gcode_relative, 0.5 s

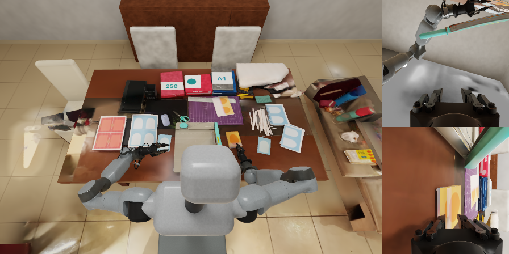R 493 -343 33, 90 12 -42, 42 5 91, 25. L 373 153 274, 4 -96 29, 96 -5 -28, 40. Camera -114 13 1398, 49 0 -87, 0 -100 0

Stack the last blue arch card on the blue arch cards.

T1 G91 G1 X-48.9 Y-6.1 Z53.9 A0.0 B0.0 C0.0 S25.5
